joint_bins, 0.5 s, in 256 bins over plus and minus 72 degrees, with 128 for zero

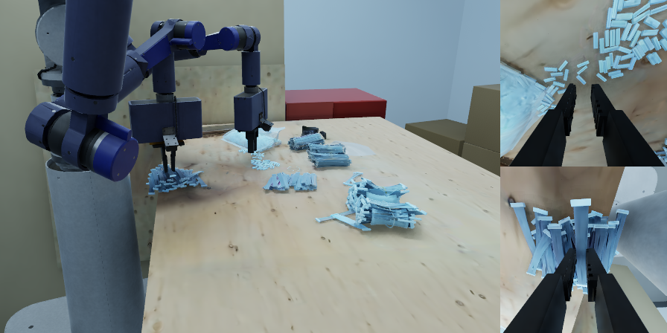R joints -101 106 40 -105 -18 109 135, 169 -7 47, -1 2 -100, -100 3 1, 9. L joints 51 96 -28 -75 -31 98 -22, 416 101 32, 1 -1 -100, -65 -76 0, 15. Camera -4 -915 365, 36 87 -33, 93 -38 0

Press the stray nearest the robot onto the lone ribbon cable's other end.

128 128 127 130 127 128 129 11 128 128 128 127 129 128 128 43
